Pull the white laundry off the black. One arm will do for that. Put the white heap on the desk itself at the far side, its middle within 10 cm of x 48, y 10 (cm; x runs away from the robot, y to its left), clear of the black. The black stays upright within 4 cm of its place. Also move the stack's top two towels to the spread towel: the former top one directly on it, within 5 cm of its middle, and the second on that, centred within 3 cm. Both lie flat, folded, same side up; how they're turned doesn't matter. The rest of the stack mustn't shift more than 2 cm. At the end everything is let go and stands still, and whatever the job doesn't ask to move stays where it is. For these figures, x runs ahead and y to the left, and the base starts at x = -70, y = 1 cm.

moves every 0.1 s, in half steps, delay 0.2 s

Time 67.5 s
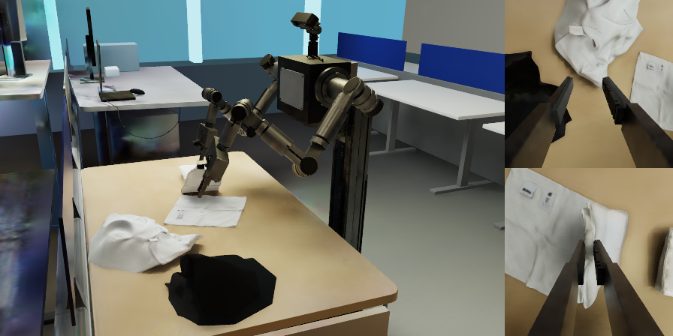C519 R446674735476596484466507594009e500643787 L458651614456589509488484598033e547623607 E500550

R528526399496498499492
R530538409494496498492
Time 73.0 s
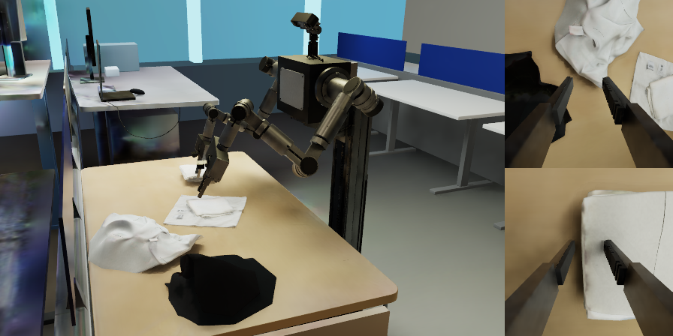C519 R435699784473596498468493594033e508654821 L458651614456589509488484598033e547623607 E500550

R500500500500500500467
R500500500500500500467
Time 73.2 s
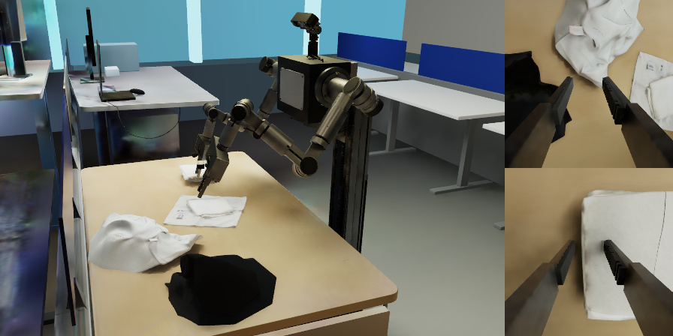C519 R435699784473596498468493594033e508654821 L458651614456589509488484598033e547623607 E500550

R500498500500500500477
R500498500500500500490
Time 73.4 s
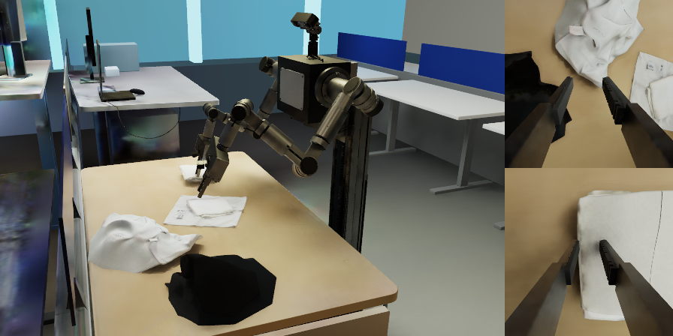C519 R435699784473596498468493594010e508654821 L458651614456589509488484598033e547623607 E500550

R500500500500500500492
R500500500500500500492
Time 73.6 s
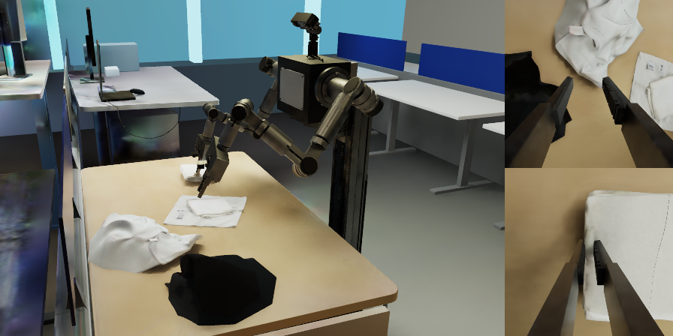C519 R435699784473596498468493594009e508654821 L458651614456589509488484598033e547623607 E500550

R500498500500500500492
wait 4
R500490500
R500482500498500499492
R502462501494498500492
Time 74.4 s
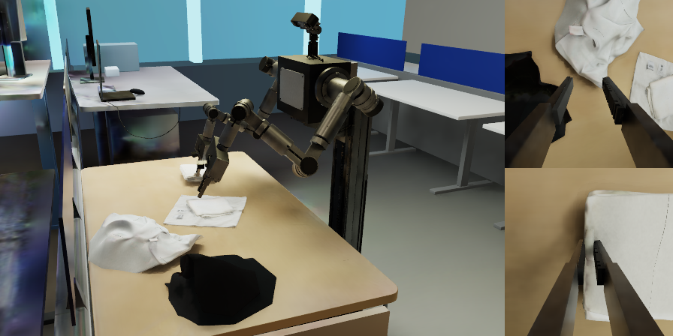C519 R436699785473596498468493594009e508654821 L458651614456589509488484598033e547623607 E500550

R500446500494498500492
R500432494492498499492
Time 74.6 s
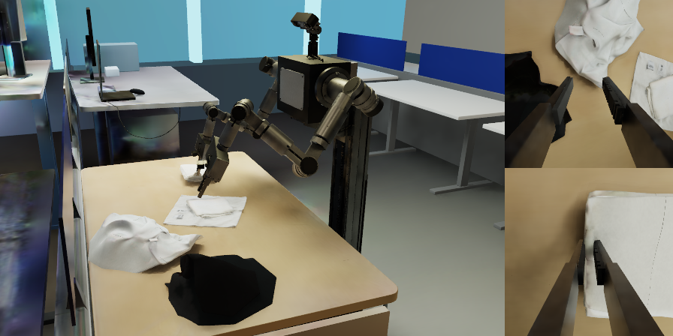C519 R436696784474596496467495594009e507654820 L458651614456589509488484598033e547623607 E500550

R504424484492498499492
R513424462491500501492
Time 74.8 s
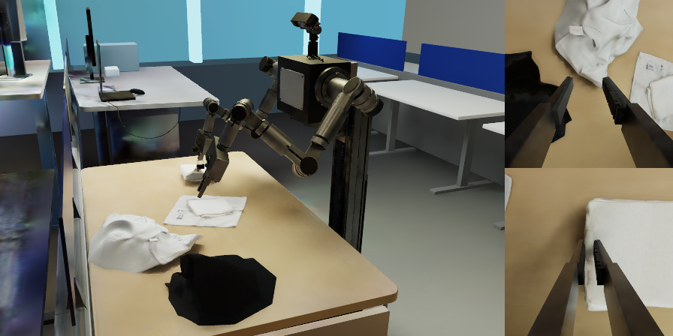C519 R436689784474596493467498594009e504653820 L458651614456589509488484598033e547623607 E500550

R519428441491500501492
R522446418494498500492
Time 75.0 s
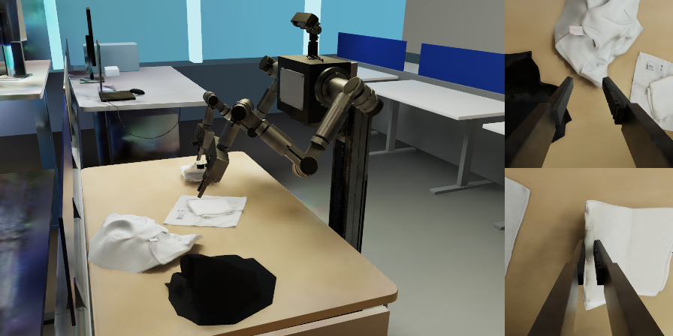C519 R437683782474596491467500594009e501652818 L458651614456589509488484598033e547623607 E500550

R520462407496498500492
R518478395
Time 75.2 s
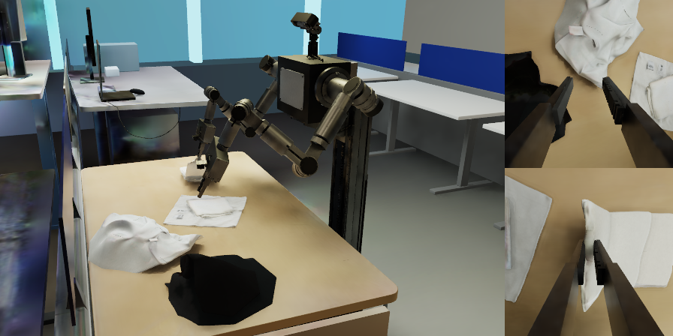C519 R439676775474596488467503594009e499650812 L458651614456589509488484598033e547623607 E500550

R518488391496500500492
R516492390
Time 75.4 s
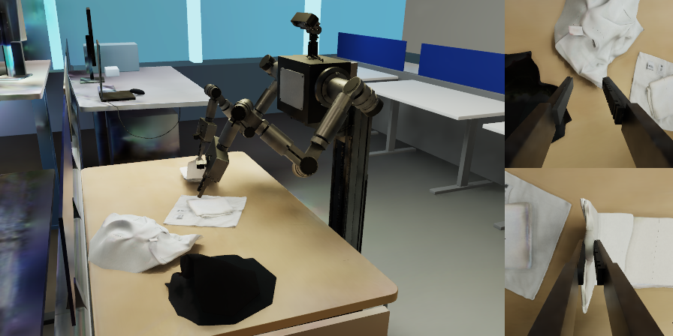C519 R441673765474596487466504594009e497649805 L458651614456589509488484598033e547623607 E500550

R516494390496500499492
R515494387
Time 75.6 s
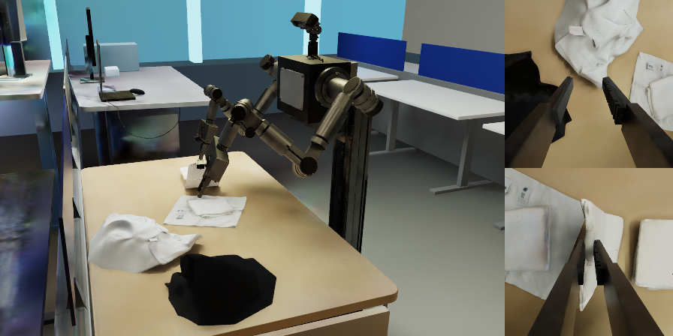C519 R443672753475596486467505594009e498647798 L458651614456589509488484598033e547623607 E500550

R517496388496500499492
R517500393
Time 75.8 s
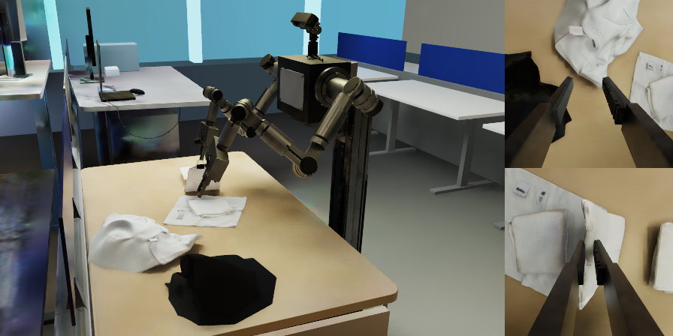C519 R445672742475596485467507594009e499645790 L458651614456589509488484598033e547623607 E500550

R518506395496498500492
R522518403496498500492
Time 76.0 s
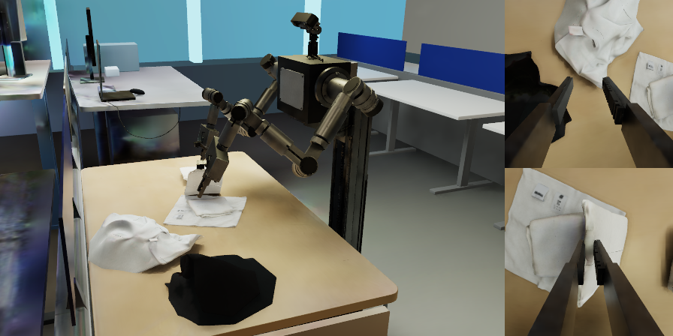C519 R447672728476596483468508594009e500641782 L458651614456589509488484598033e547623607 E500550

R523528410494498498492
R524536419494498498492
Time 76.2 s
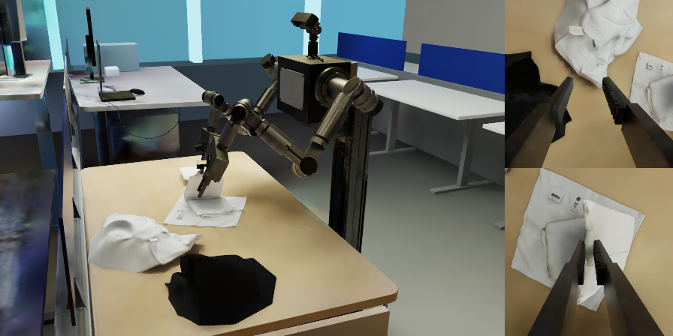C519 R449674717476595482467510594009e502639778 L458651614456589509488484598033e547623607 E500550

R523542425496498499492
R522544435
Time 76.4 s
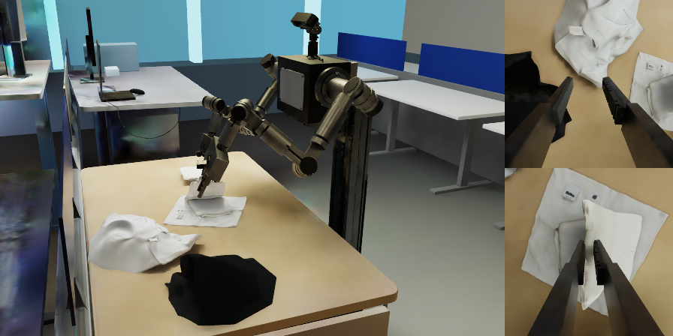C519 R451677711477595480467512594009e504638775 L458651614456589509488484598033e547623607 E500550

R519542443496498500492
R516540450
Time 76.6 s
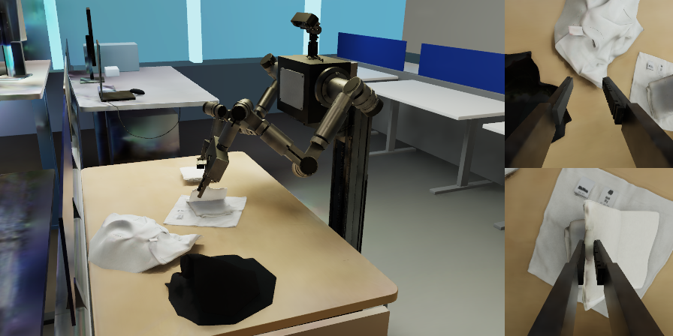C519 R454683702477595479466513593009e506636772 L458651614456589509488484598033e547623607 E500550

R513540456
R512540464
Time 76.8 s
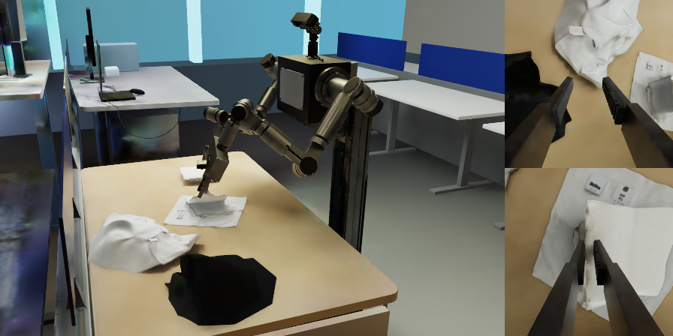C519 R455687696477595477466514593009e508635770 L458651614456589509488484598033e547623607 E500550

R510536470
R508536475
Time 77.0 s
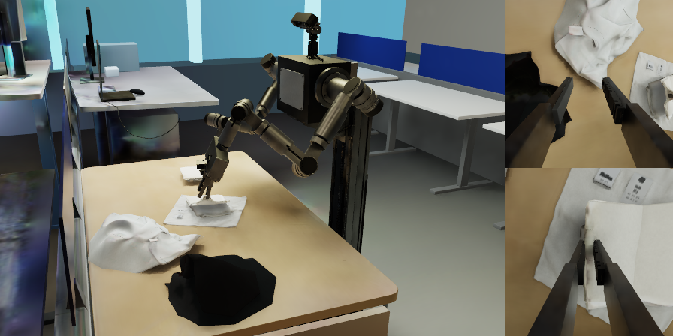C519 R457692692477595477466514593009e508634769 L458651614456589509488484598033e547623607 E500550

R507536477
R504526484
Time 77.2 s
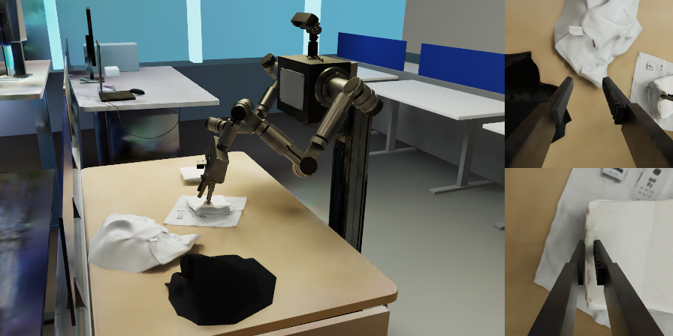C519 R458696690477595477466514593009e509633768 L458651614456589509488484598033e547623607 E500550

R504518489
R502508494
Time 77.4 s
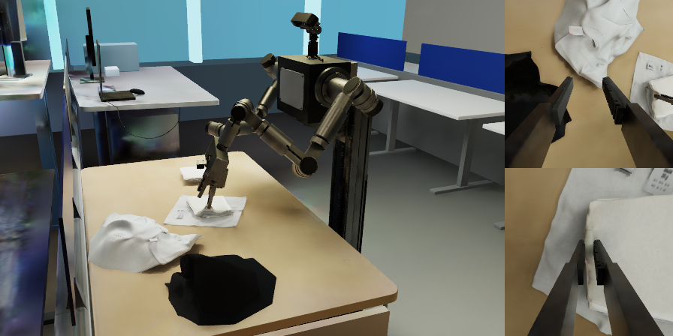C519 R458699688478595477466514593009e509633767 L458651614456589509488484598033e547623607 E500550

hold
hold
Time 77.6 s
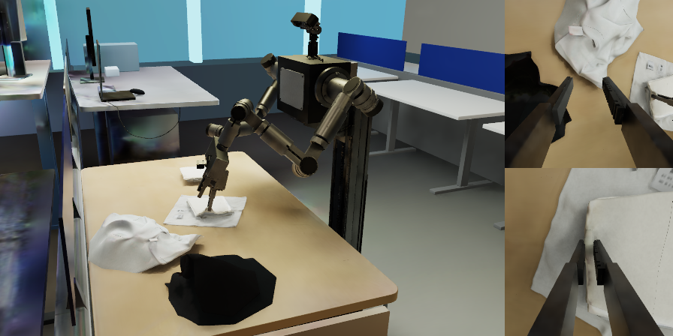C519 R459701687478595477466514593009e509633767 L458651614456589509488484598033e547623607 E500550

hold
R498498499500500500524
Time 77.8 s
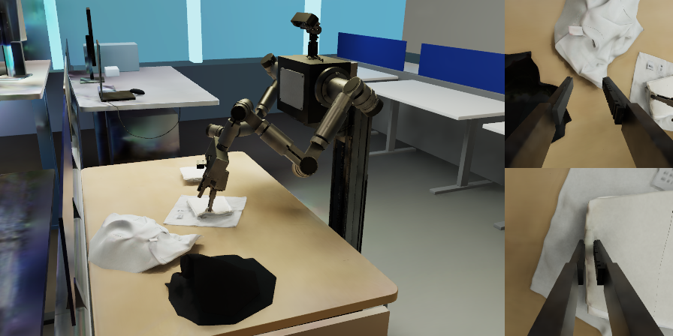C519 R459701687478595477466514593009e509632767 L458651614456589509488484598033e547623607 E500550

R500496500500500500524
R499472504500500500518
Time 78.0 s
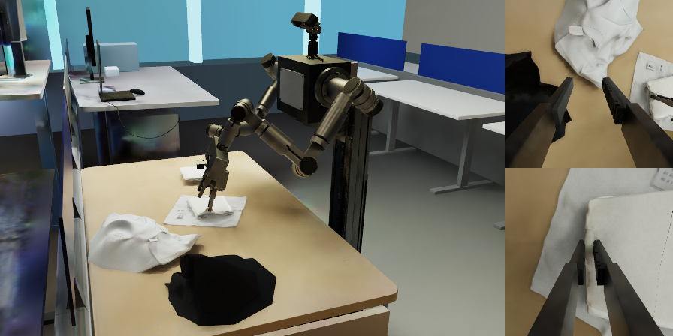C519 R459701687477595477466514593012e509632767 L458651614456589509488484598033e547623607 E500550

R497452507500500500505
R498434521503500499500
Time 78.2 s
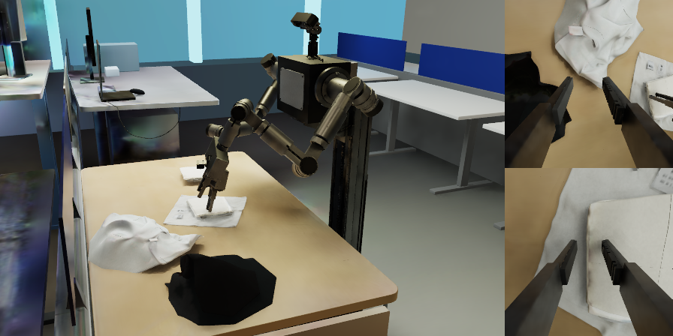C519 R458699687477595477466514593030e508632767 L458651614456589509488484598033e547623607 E500550

R502424533504498500500
R508422551508498501500
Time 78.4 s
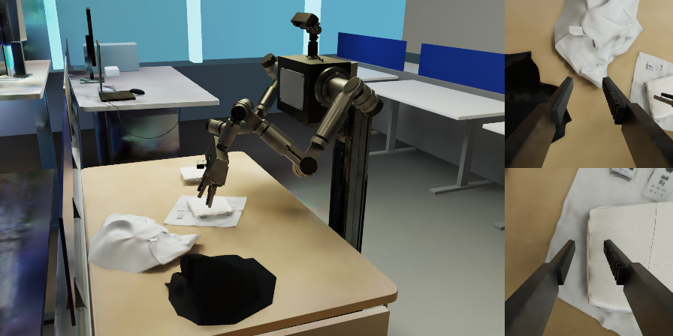C519 R458694688477595477466514593032e508632767 L458651614456589509488484598033e547623607 E500550

R513426565510496502500
R514430568510496502500e485508516
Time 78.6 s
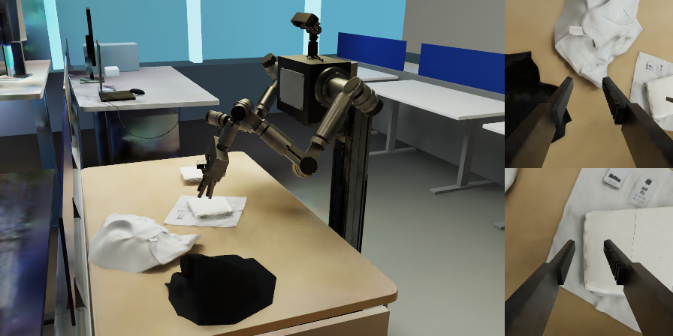C519 R459683693477595479465512593032e508632767 L458651614456589509488484598033e547623607 E500550

R514436566510496502500e480504513
R509454547508498501500
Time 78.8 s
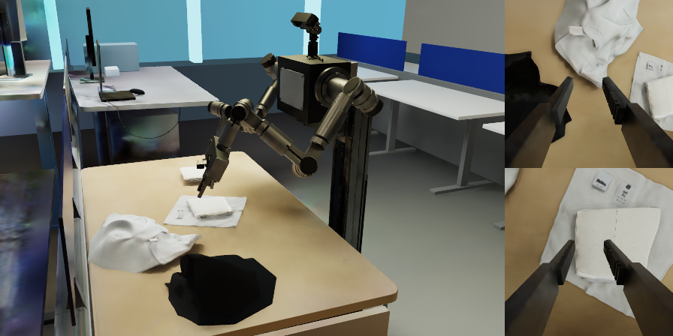C519 R460676701477596483463507593032e507633768 L458651614456589509488484598033e547623607 E500550

R505472530
R501486513
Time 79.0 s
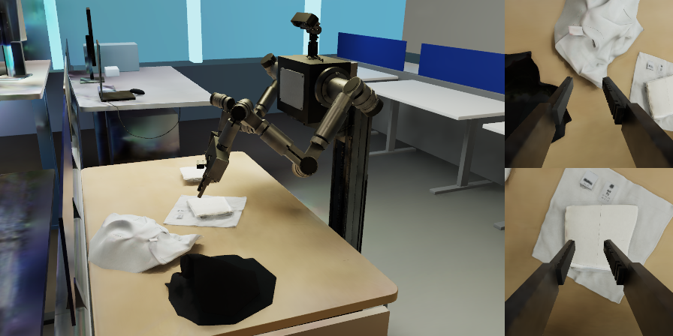C519 R461671706476596485463505593032e506634769 L458651614456589509488484598033e547623607 E500550

R501496503
hold
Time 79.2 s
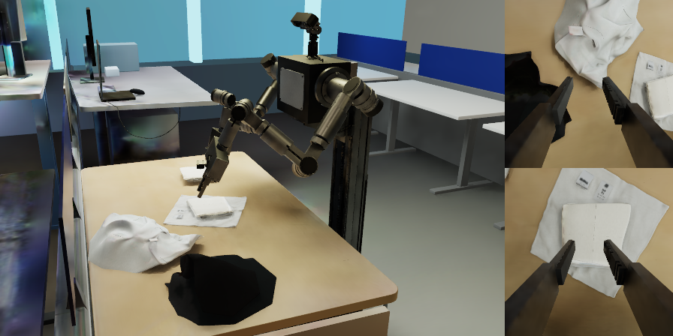C519 R462669708476596486462504593032e506634769 L458651614456589509488484598033e547623607 E500550

hold
hold
